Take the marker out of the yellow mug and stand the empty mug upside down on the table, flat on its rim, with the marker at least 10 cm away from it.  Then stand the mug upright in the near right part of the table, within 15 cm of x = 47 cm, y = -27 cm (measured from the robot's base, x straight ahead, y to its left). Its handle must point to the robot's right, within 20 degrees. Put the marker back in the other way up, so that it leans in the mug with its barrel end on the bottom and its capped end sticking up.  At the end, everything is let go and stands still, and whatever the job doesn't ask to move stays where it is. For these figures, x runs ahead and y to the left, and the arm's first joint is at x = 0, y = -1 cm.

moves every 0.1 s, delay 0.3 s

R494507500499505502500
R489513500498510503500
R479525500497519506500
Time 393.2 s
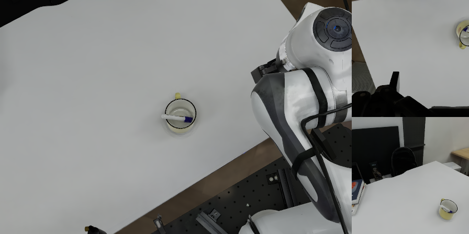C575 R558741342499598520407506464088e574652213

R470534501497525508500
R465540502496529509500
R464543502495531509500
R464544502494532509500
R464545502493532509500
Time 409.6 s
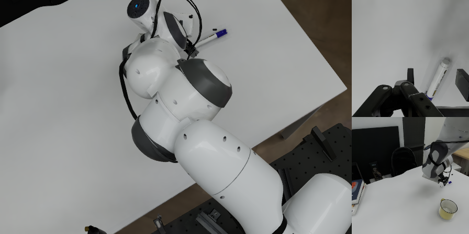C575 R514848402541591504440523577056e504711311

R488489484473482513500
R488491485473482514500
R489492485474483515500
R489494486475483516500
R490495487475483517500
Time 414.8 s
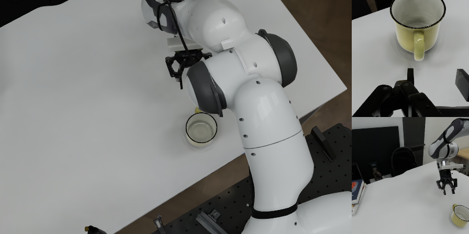C575 R514840364508567426400503492056e533714329

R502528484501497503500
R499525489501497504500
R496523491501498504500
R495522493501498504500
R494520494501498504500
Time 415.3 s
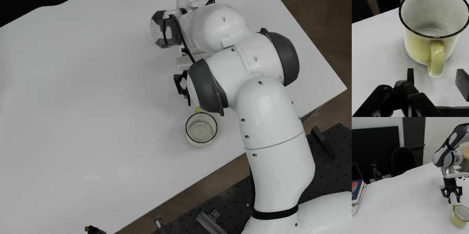C575 R520849354508567426400503492056e533712329

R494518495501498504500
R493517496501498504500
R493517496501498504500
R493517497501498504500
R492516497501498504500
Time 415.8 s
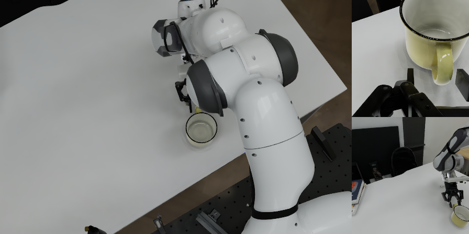C575 R521853350509567426400503491056e533712329

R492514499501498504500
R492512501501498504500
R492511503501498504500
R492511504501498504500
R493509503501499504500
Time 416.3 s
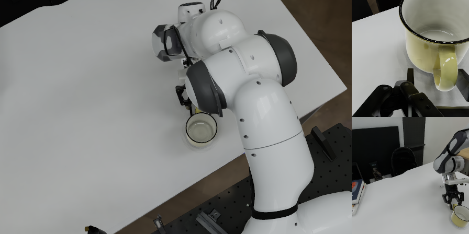C575 R521855348509567426400504491056e532713329

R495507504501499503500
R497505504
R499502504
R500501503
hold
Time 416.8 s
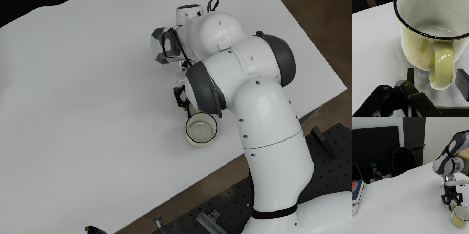C575 R519858348509568427401501489056e532714329

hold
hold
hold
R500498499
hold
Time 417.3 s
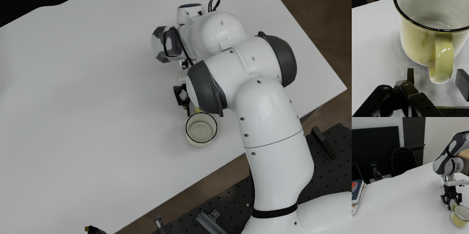C575 R519858349507568427401500490056e533715329

hold
R501499499
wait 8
R500499499499500499460
R500499500500500499460
R500499500500500499460
R500500501500500500460
R500500501500501500467
R501500501500501500477
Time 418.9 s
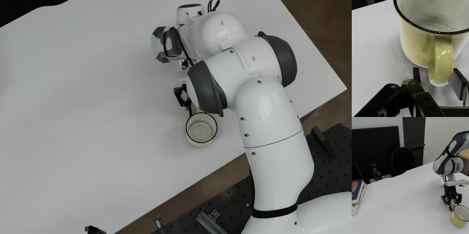C575 R519858349508568427401500489038e533715329

R500500501500501500482
R500500501500501500482
R500500501500501500482
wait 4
R501491499502500500490
R501481496503500500490
R502463489506500501490
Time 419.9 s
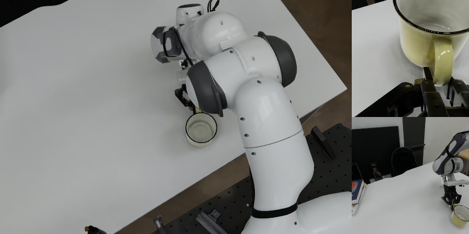C575 R519858349508568427401500489018e533714329

R503444482510500501490
R504428470515500502490
R505417459518500502490
R513421459522506498490
R522429461523513494490
R532446471523520491490
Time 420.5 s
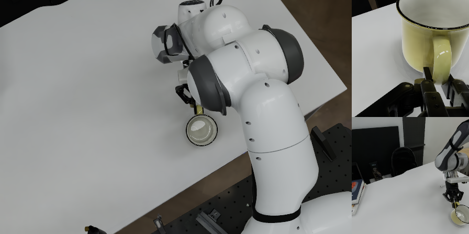C575 R519847349507576436401500490018e533698325

R538460483522525489490
R539471494521527488490
R537477501521528487490
R534481505520528486490
R531482507520528485490
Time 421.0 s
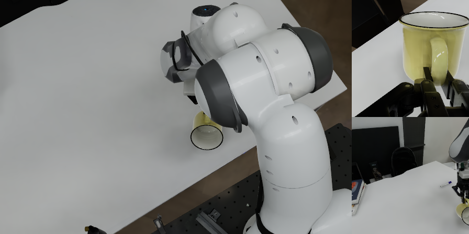C575 R527831344505589455401511510018e535672312

R529484508520528484490
R529485509520527483490
R530486510519526482490
R531487510519525481490
R531490511518524479490
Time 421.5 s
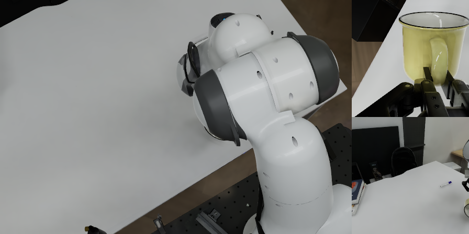C575 R541828349512595473416524549018e533666306

R532494513518524478490
R533498514518522476490
R534501516518521475490
R534502518518519473490
R533503522517518472490
